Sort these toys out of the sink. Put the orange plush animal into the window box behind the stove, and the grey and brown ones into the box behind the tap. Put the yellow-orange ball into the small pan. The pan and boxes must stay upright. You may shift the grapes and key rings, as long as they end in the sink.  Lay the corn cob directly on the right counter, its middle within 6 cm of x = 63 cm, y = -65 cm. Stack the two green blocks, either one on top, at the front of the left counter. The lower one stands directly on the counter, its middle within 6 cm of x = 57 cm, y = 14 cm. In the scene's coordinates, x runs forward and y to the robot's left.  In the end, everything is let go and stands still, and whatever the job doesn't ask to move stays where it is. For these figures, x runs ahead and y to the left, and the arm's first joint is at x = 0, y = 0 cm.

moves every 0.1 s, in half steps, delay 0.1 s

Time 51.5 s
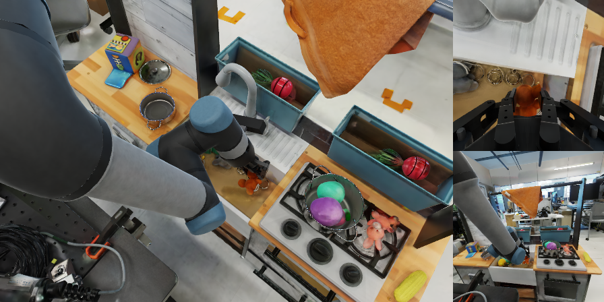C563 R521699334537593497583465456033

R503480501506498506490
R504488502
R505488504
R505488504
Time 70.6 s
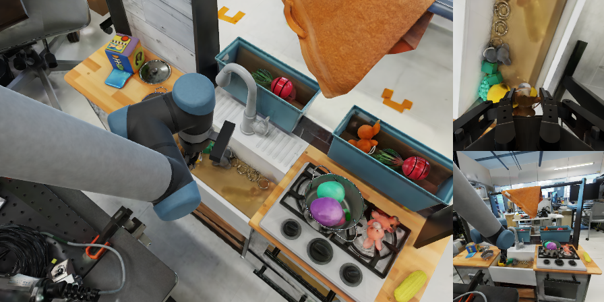C563 R481688340491599505464501407037

R504494500
R504494500
R504494500
R503496501
hold
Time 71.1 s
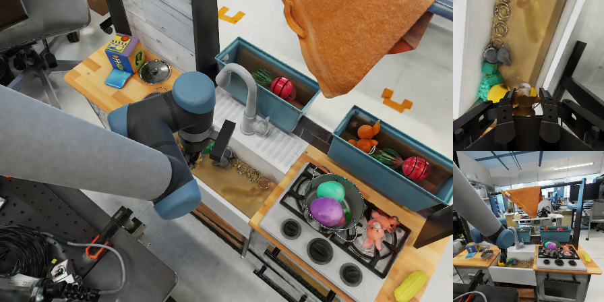C563 R481688340491600504464501407037

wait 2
R510472508503496494490
R530400527506484475490
R549306548510470454490
R550232561513462439490
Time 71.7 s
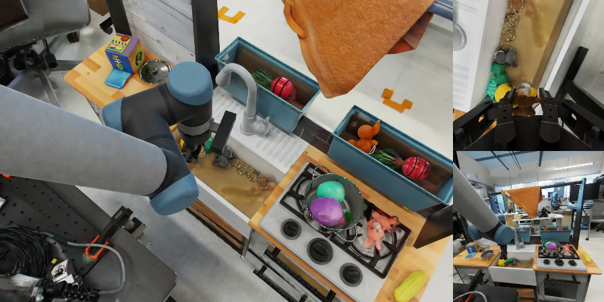C563 R483682342496600506467504406037

R533208557513460435490
R511236542510466441490
R496316525506478459490
R493416511503490482490
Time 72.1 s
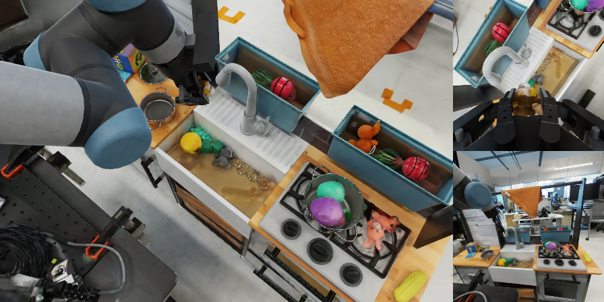C563 R490628352534592517497520402037

R495482503
R497504499
R498504501
R498504501
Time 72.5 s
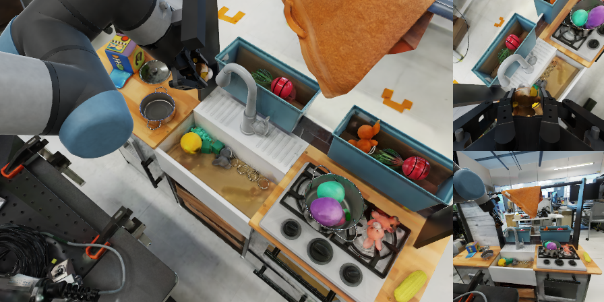C563 R490622353538590519500521402037

R498504501
R499504498
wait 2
R510502508501498497490
R534502531502494487490
R566502561504488475490
R591502588506484462490
R600504604506480455490
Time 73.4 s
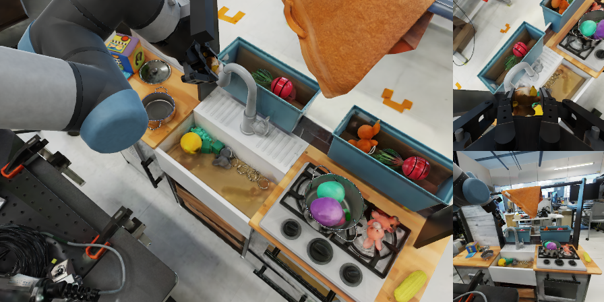C563 R497622360546586523507522403037

R597508610507480452490
R584512604505482453490
R565514592505486458490
R546512570503490466490
